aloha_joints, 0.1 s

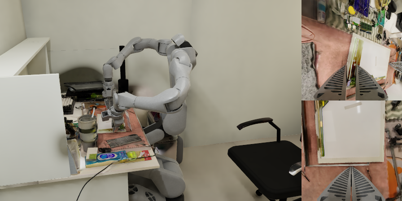R joints 11 -59 -117 -115 19 -48 57, 201 -249 18, 0 0 -100, 100 5 0, 0. L joints 65 72 37 -118 -153 35 47, 156 96 34, 17 -57 -81, 24 -77 59, 26. Base. Camera 58 1698 805, -8 -94 -34, -100 9 0
[1.138, 1.248, 0.641, -2.054, -2.672, 0.612, 0.816, 0.22, 0.198, -1.036, -2.040, -2.007, 0.336, -0.842, 0.992, 0.00, 0.000, 0.000, 0.000]

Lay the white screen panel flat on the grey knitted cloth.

[1.138, 1.249, 0.641, -2.052, -2.668, 0.615, 0.814, 0.23, 0.195, -1.028, -2.035, -2.008, 0.342, -0.852, 0.988, 0.00, 0.000, 0.000, 0.000]
